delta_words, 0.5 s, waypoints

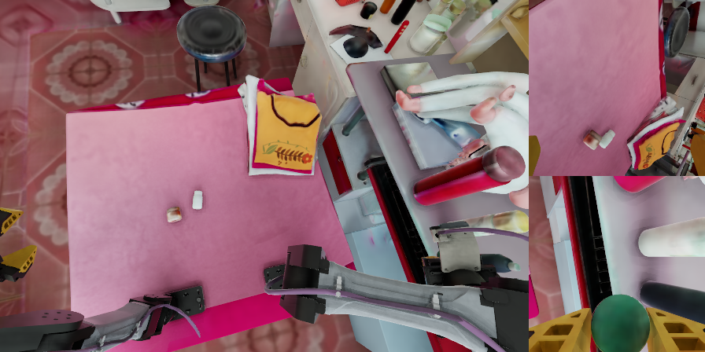R 413 464 -5, 45 78 43, 85 -52 8, 30. L -449 572 49, 22 65 73, 11 -75 65, 93. Camera 776, 10 94 32, 99 -11 0

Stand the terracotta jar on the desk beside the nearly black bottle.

R right 81 up 36 near 58 tipaway 28 cw 21 tipleft 8 close 30 L right 0
